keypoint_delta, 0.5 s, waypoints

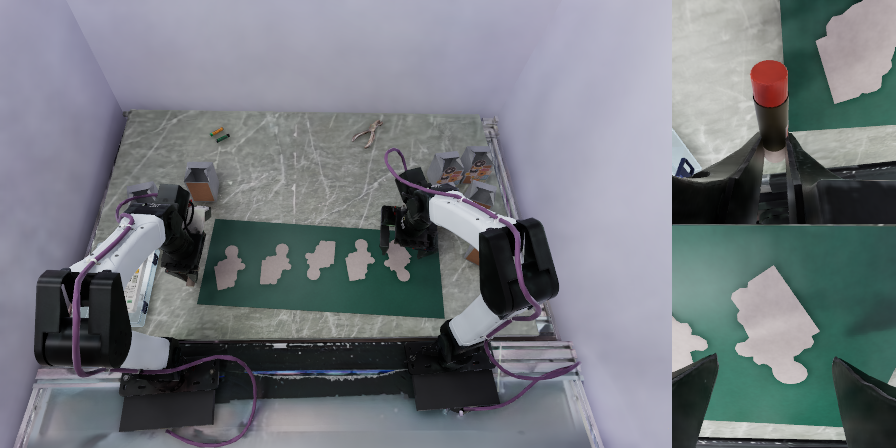R 221 909 436, -3 98 18, 100 5 -7, 86. L -280 894 351, 6 99 11, 99 -5 -9, 17. Camera 952, 5 87 49, 100 -6 0

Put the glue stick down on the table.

R491503505509506500516497479 L480538495469504468503500465
